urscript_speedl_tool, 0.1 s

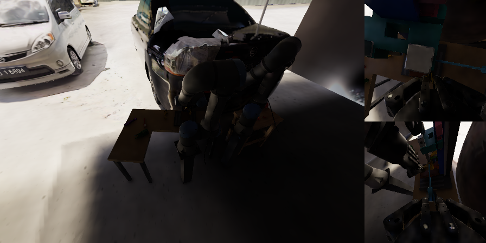R 206 753 969, -59 78 -22, 2 29 96, 16. L 73 793 927, -13 97 21, 98 9 18, 9. Camera 1448, 0 71 70, 100 0 0

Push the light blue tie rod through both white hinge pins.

speedl(in_tool([0.000, 0.000, 0.000, 0.00, 0.00, 0.00]), a=5) # right
rq_move(254) # right
speedl(in_tool([0.004, 0.002, -0.012, -0.05, 0.04, -0.02]), a=5) # left
rq_move(255) # left
